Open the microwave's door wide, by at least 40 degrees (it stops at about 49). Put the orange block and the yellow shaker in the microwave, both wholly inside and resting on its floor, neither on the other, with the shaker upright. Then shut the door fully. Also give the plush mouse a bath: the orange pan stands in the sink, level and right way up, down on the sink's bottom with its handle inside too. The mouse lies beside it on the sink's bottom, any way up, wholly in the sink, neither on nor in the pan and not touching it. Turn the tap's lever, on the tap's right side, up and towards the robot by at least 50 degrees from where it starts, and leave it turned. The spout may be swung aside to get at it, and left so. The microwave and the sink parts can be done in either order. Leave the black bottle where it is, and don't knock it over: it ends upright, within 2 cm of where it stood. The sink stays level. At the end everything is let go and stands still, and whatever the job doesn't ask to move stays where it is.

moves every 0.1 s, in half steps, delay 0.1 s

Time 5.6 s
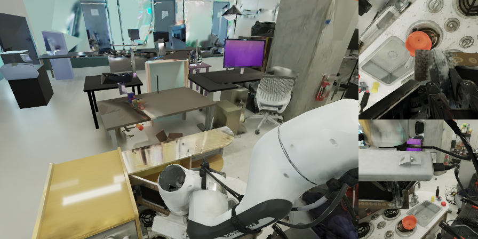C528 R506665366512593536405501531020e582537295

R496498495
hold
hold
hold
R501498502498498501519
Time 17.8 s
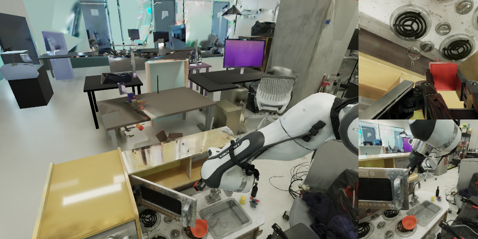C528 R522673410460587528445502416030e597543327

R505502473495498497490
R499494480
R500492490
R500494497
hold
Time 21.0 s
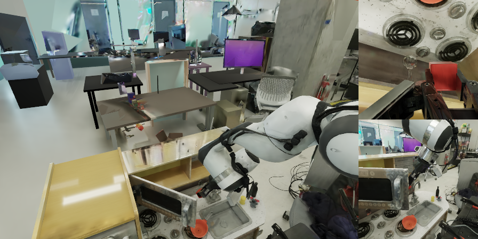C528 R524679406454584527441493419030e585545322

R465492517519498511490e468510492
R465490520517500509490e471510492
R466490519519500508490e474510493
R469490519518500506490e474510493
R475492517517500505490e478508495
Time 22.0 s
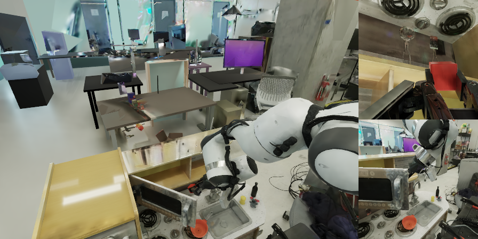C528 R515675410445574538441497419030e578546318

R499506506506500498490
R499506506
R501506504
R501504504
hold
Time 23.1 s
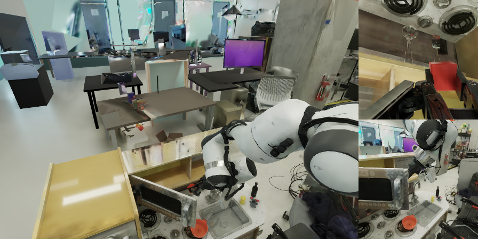C528 R514676411445573540441500419030e576547319

R358494549527488540490
R344500560530486545490
R349512564530484545490
R358520562530484545490
R384532553528482542490
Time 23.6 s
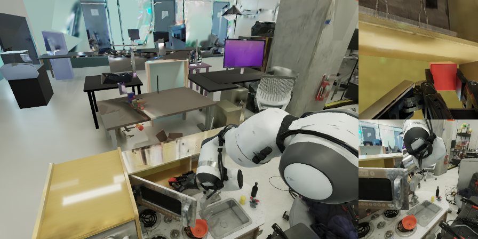C528 R489672418425548546448499415030e569555323

R405540545523480538490e436604545
R432540536514484527490e448590534
R451536528509488518490
R459526519503494510490
R463516514501496507490
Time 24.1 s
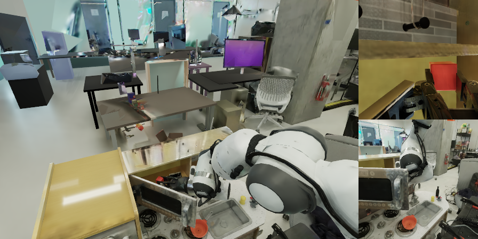C528 R474679425414527543456501410030e559570329

R473506508
R482502504
R493502501
R497504500
R499504498
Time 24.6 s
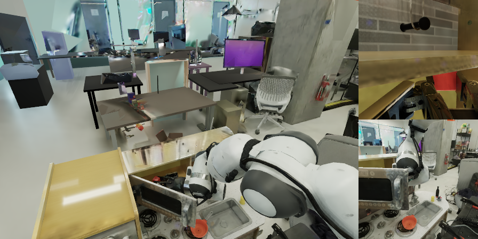C528 R470679426413525542457502410030e557574330

hold
hold
hold
hold
hold
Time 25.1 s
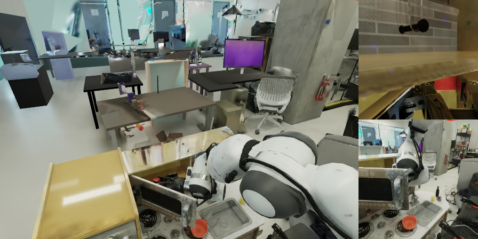C528 R470680426412524542457500410030e557574331

hold
hold
R502500499499500498517
R502500499499500498517
R524494489500498497517
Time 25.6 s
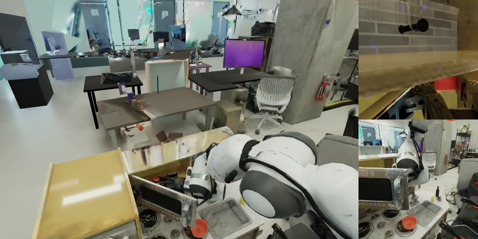C528 R470680426412524542457499410033e557574331

R547490478500498497510
R574484464
R593474450e528432470
R617464438e539414462
R632456429499500496500
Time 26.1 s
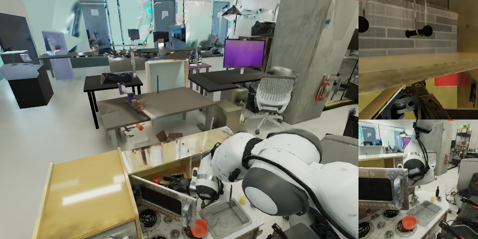C528 R478681425412525541457500409046e559571330

R651456426494498487511
R663456429491496479511
R668472451490498477509
R670490470488502479500e558432477
R665520492488508482500e539466497
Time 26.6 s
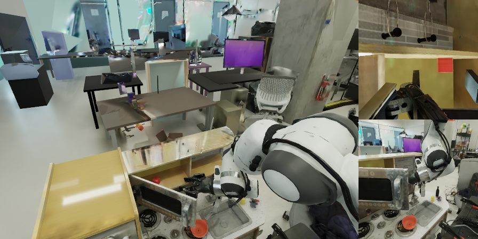C528 R506678419415535539459501409058e567559326

R659544504489510483500
R651560513490510485500
R646568520490508487500
R646576527490508487500
R647580531490510487500
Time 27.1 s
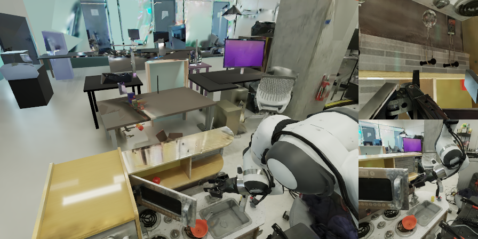C528 R537686423422547542453501412058e572558330

R645582535491512489500
R641582539491512489500
R639586540491512489500
R638588542491512489500e504580563
R633596540491512489500e508590565
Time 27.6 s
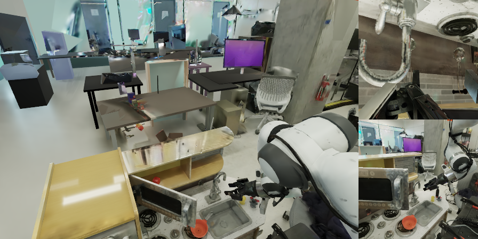C528 R566700430431556546445500417058e574568341

R629604538491512489500
R623614536491510489500
R620622535490510490500
R614630535490508490500
R611638534490508490500
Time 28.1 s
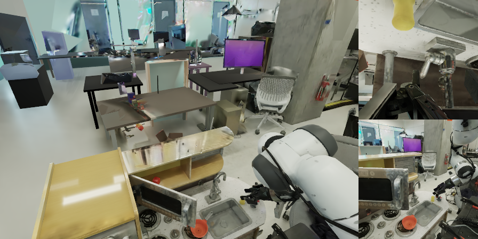C528 R591719436439563548438500421058e578583352

R571604525493504495500
R535568518
R506532513
R494508512
R490498510
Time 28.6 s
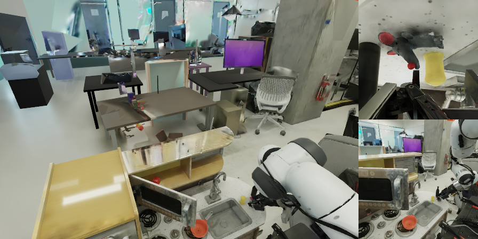C528 R604734439443568546437499422058e582598359

R495496507
hold
hold
hold
R504498499
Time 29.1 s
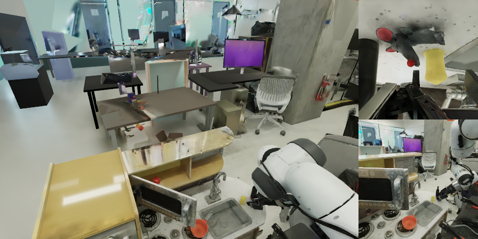C528 R602734440442567546437499422058e582599359

R504498499
R504498499
hold
hold
hold
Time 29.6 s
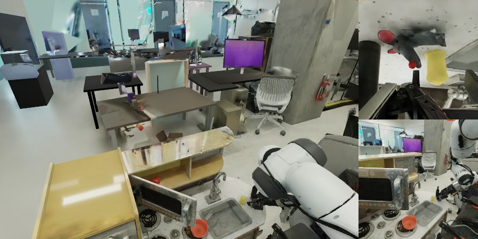C528 R603734440442567547436499423058e583599359

R497496500
R497496500
R499496498
hold
hold
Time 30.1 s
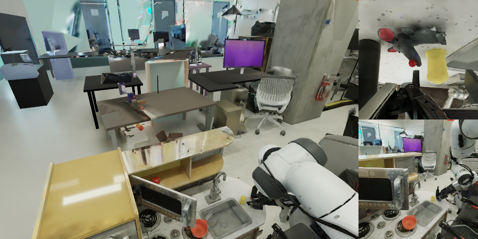C528 R603734440442567547436499423058e583598359

hold
hold
hold
hold
hold
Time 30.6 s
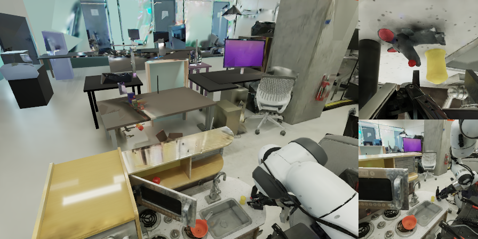C528 R603734440443567547436500423058e583598359

R484512512
R471524525500502500500
R462534535
R458542541500504500500
R467544539
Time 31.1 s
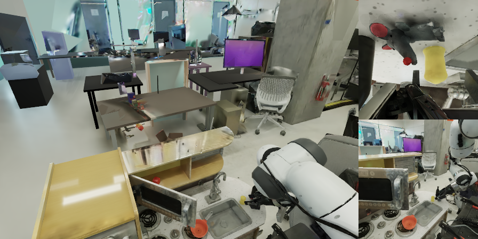C528 R599735442443566548436500424058e582599359

R478544533
R490540523
R498534517
R504530512
R505526509
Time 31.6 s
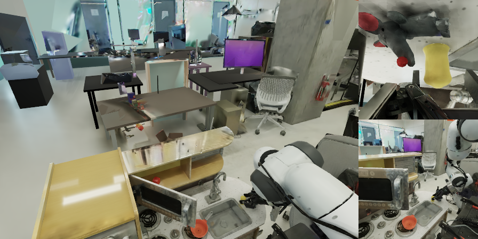C528 R594738446443566549435501424058e581602359

R503522508494502499460
R505516506497500500460
R504508505499500498460
R502500503500500500460
R481474492500500500465
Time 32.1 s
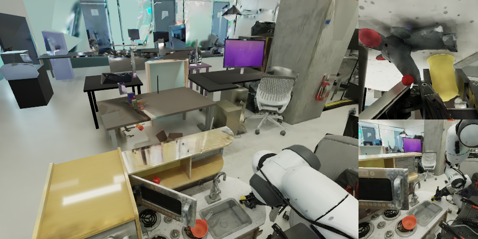C528 R595741447443567549435500424033e581605359

R459452481500500500469
R431428465501500502469
R410406451501502502469
R392392438502506503490
R380382426504508505490
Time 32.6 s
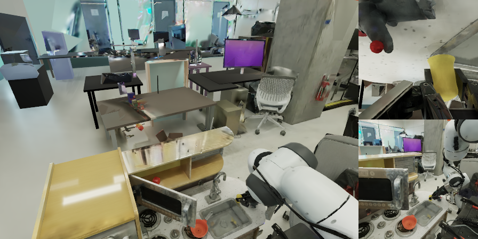C528 R586735446443566549435500424032e576600356

R374378418505508506490
R371378411505508506490
R373380407505506506490
R376380407504504505490
R378380408
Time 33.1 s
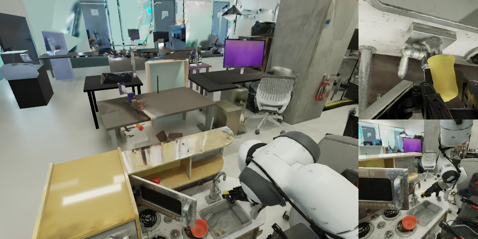C528 R562718437444564553431499428032e565582343

R380378409504502502490
R379378412
R379380412502500499490
R377384419
R376386427
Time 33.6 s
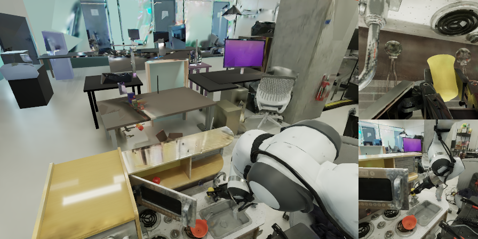C528 R538700427445563555428499430031e561565327

R373390440502492499490
R373394453502490499490
R372400471502492499490
R373408481499492498490
R386428498499498498490
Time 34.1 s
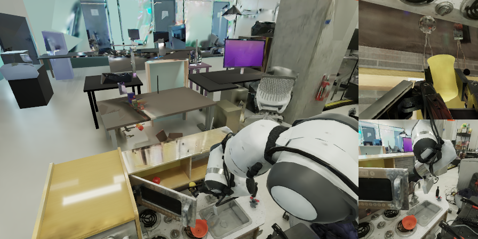C528 R512682419444563554430500428031e563556316

R400448513498502497490
R425476534498512494490
R441502552497520492490
R452522561495522491490
R457536565495524491490
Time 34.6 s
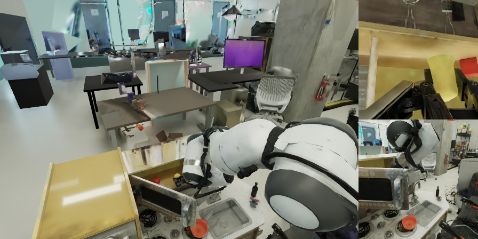C528 R496673423448564557425498434031e559559315

R462536555497518492490e456578532
R466532544499510493490
R471524531501504494490
R475518523
R482508516
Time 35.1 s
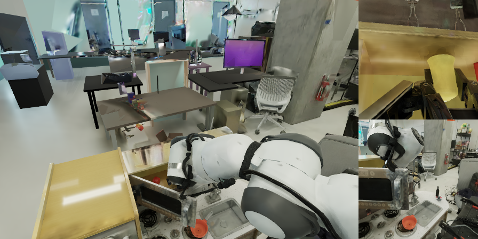C528 R489679431456567560419498442031e552570319

R492500512
R496496508
R499494506
R500494503
R500496500
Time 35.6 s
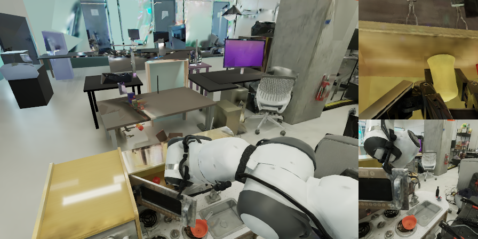C528 R488680432456567561418499443031e551573321

hold
hold
R500496497
R500496497
R500496497
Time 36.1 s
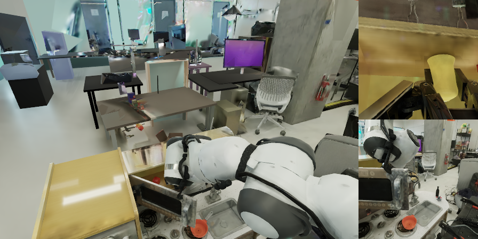C528 R487680433457567560419500442031e551573321

R500496497
R500496497
R502496499
R500496497500500500516
R502496496500500500516
R515492478500500500516
R531490458500498500509
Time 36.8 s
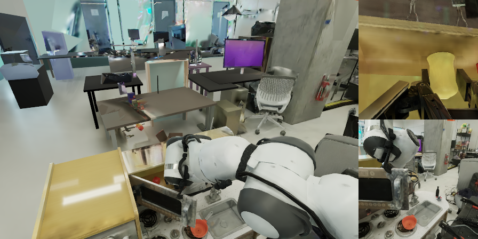C528 R487679433457567560419500442042e552572321

R550484437500494500500
R560478424501486502500
R577468416502474503500
R591462412501464504500
R575466433501472504500
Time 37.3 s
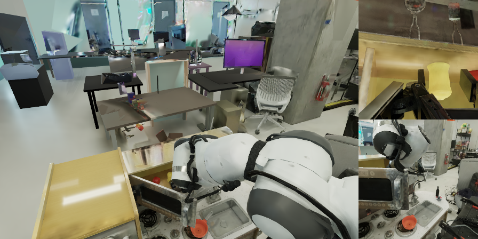C528 R495678424455568558422502437047e554564314

R551472452499480506500e551434475
R524478469502488506500
R507488479501490504500
R499496486502492503500
R498498491502494503500
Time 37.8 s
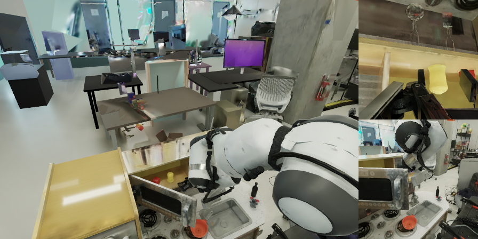C528 R503674417449568553428500431047e561554311

R500496497
R503496500
R502494503
R500494503
R500496503
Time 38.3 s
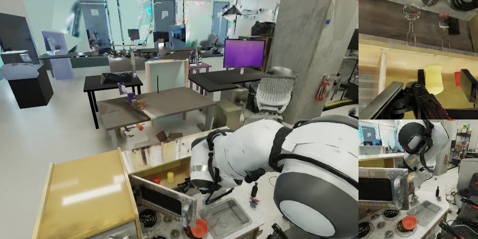C528 R503674416447567552429500429047e561554310

hold
hold
hold
hold
R529498456498492497460
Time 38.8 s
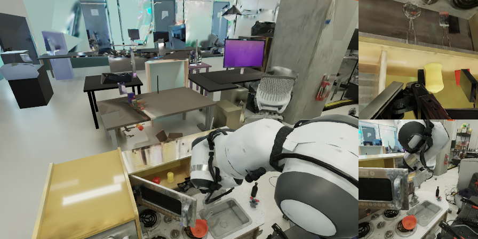C528 R503674416447567553429500429047e562553310

R558496416494484492460
R583490376493476491460
R594480354491472492470
R596474345489468493480
R597470339491468495490
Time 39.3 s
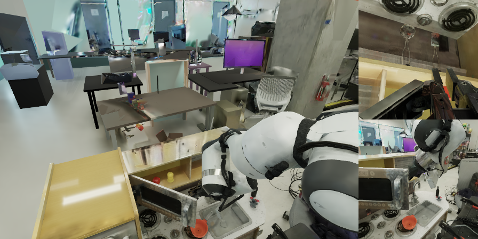C528 R515675402447572546436502423009e571546306

R579468338492464496500
R559466336493462498500
R519464337497460502500
R486462340500458503496
R450464369501460504514
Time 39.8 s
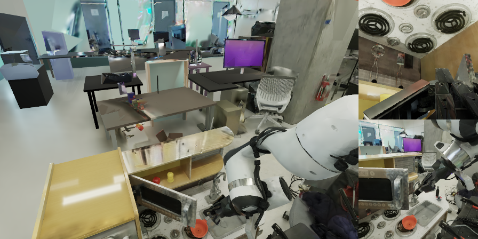C528 R526673372441575530455500411003e592534300

R425466396502466506500
R405470438504474505500
R390476467505482503492
R411486507504490502486
R433494538502498499489
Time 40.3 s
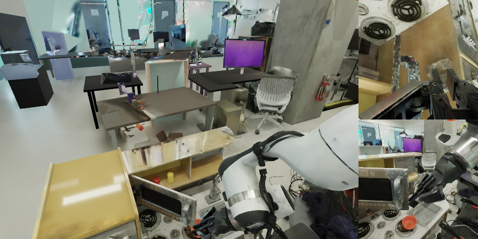C528 R512667353432571518474499404010e599532297

R472508568499506493500
R500516584497510490500
R519518598496514488500
R528518606496516488496
R528518616496518488514
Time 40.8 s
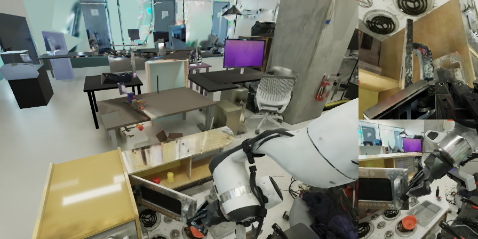C528 R509666362434572519473500404004e594533297

R524518621496520485500
R520520632495522484500
R516522643494524482491
R510524648492526481485
R502526651492526481488
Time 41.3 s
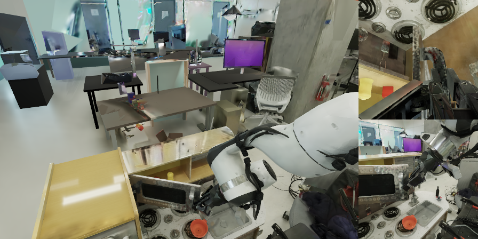C528 R516667380441577523464499407014e589535301

R490528651492526481491
R477530648492524481500
R467530636494522482500
R463530624493520485500e410564548
R460532598493516488496e424560542
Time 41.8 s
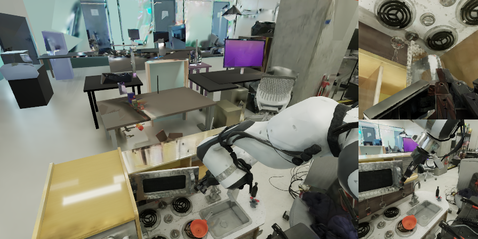C528 R519668404452583527452500413004e579541306

R460530578493512491514
R461528557493510495500
R464524544496508495500
R471520541496508495492
R477516539496506495486
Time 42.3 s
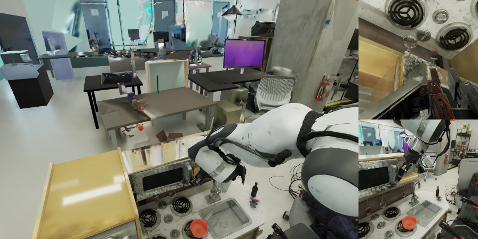C528 R515670414456586527447500415017e572546310

R482514532498506497489
R487512528498506497500
R489512524499506496500
R490512523
R490512523
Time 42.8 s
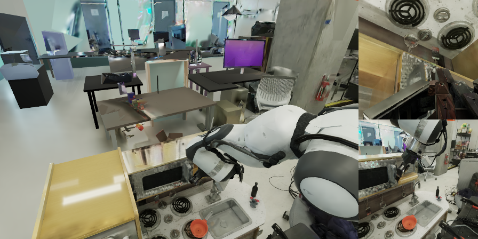C528 R514670415457586527447500415004e570548311

R492512519
R493510513
R496504511
R496498511
R496492511
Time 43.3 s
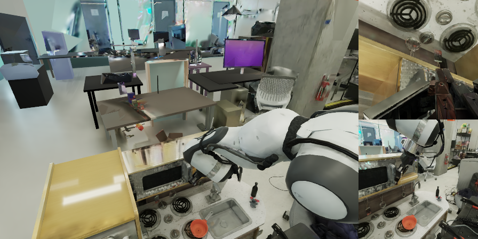C528 R513673417459587526445500416004e568550312

R496490511
R496490511
R496490511
R496490511
R496490511
R496490511
R496490511
R529500498
R559508484502502503496
R589530490502504506514
R609550493503506508500
R614570509503508510500
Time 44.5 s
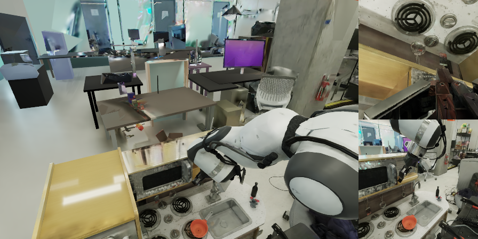C528 R520676418458587528443499418008e568550315

R612586526503510510491
R606600541504512515486
R601608553506514518489
R594610564510518523530
R591610570515520526531
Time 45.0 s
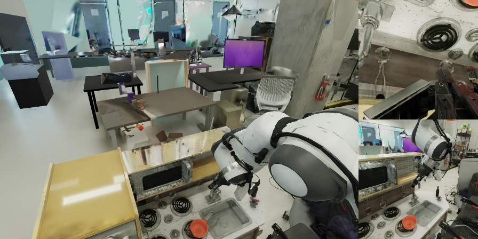C528 R541692426453582533434493425004e569557327

R590608574518522529531
R589608577522524531522
R586604583522526531512
R582600588523528533500
R558588605524528530500
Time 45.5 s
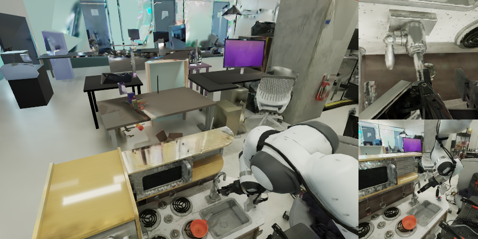C528 R559713440444567549425482437035e571575344

R537576621525530529500
R502558616527518524500
R475546604527506522500e537606547
R458532579527496515500e533588535
R454522564526490510500
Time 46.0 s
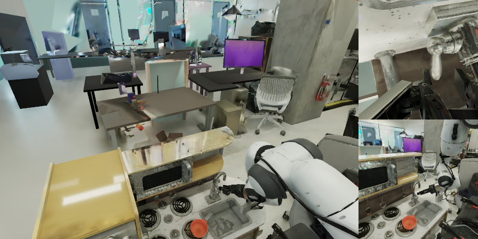C528 R563726458439548563421473445034e578596356

R464512551521492504500
R473508540517496499500
R483502526513498497500
R491496517512500496500e505506503
R499492511509502495500
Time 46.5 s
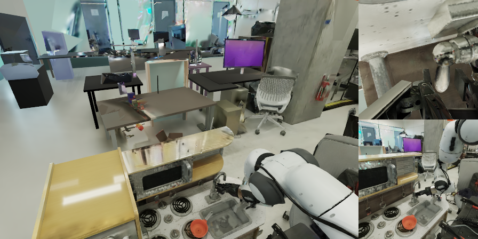C528 R557730465434540563426472439034e581607360

R503490508508502494500
R507490505508502494465
R505492503507502492465
R502494503505502493468
R501494502503502495479
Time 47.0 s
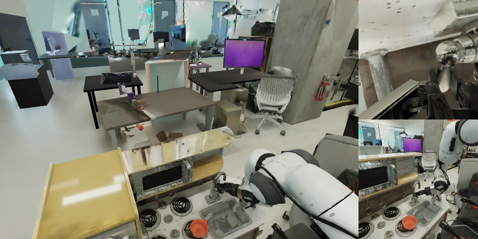C528 R557730466434539564426474438020e582607360

R509484493510498490481
R514476482516494482481
R520470471523492477481
R526466459523490474490e494442492
R531468450524488473490e490440487
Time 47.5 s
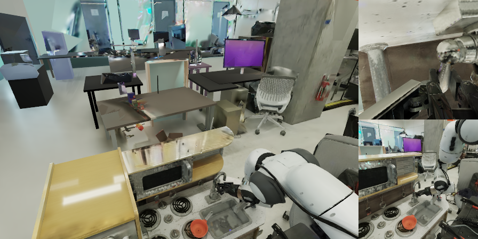C528 R557729466434538565426484435019e582606360

R535470441524486473490
R537476435518488478490
R538482429514490482490
R538486426507494487490
R539488423503496490490e466460476
